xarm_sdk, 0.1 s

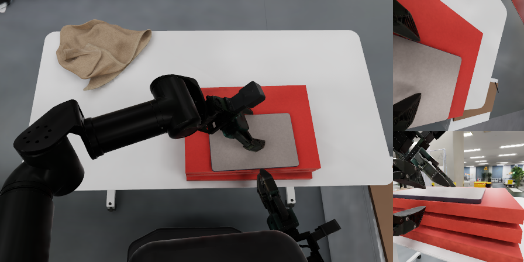R 283 -181 105, 94 26 -23, -22 -6 -97, 37. L 422 -200 95, 7 -72 -70, -96 -24 15, 96. Camera 147 15 884, 33 -3 -95, -3 -100 2
right.set_servo_cartesian([283.4, -181.1, 104.7, -103.0, -0.1, -74.7])
right.set_gripper_position(330)
left.set_servo_cartesian([421.9, -199.6, 94.9, 168.2, -44.7, -67.7])
left.set_gripper_position(850)

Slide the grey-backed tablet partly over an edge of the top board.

right.set_servo_cartesian([283.4, -181.1, 104.5, -103.0, -0.2, -74.7])
right.set_gripper_position(339)
left.set_servo_cartesian([390.2, -201.2, 88.2, 166.5, -43.9, -67.5])
